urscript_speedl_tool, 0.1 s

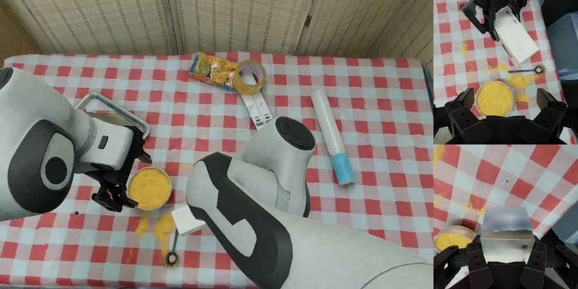R -16 726 137, -39 90 -18, 40 -1 -92, 52. L -165 618 171, 33 94 -9, -22 -2 -98, 85. Camera 864, -1 93 38, 100 1 0

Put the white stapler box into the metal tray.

speedl(in_tool([-0.028, -0.039, -0.020, 0.53, 0.03, 1.10]), a=5) # right
rq_move(219) # right
speedl(in_tool([0.027, -0.037, 0.070, -0.04, 0.24, 0.11]), a=5) # left
rq_move(0) # left
